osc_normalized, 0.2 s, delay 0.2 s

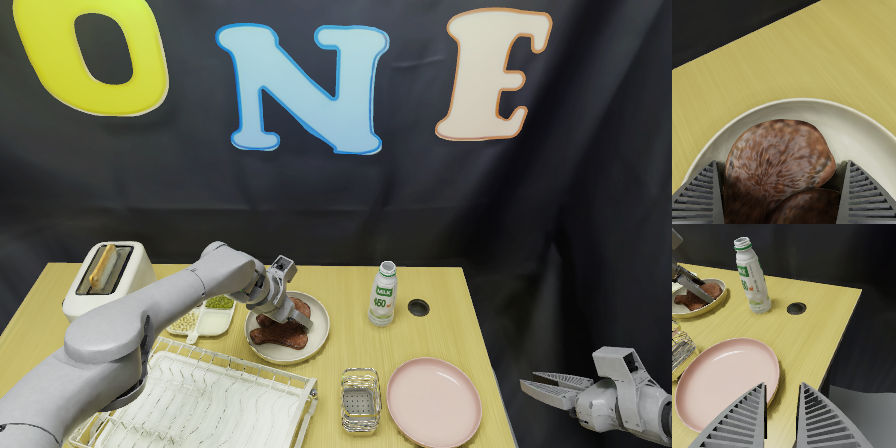R 447 -439 164, 60 44 -66, 49 -86 -13, 30. L 712 61 19, 41 -21 -89, -51 -86 -3, 116. Camera 0 -22 963, 75 -3 -66, -1 -100 3

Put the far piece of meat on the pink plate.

[0.000, 0.000, 0.000, 0.000, 0.000, 0.000, 0.47, -0.003, 0.000, 0.001, -0.005, -0.001, 0.000, -0.64]
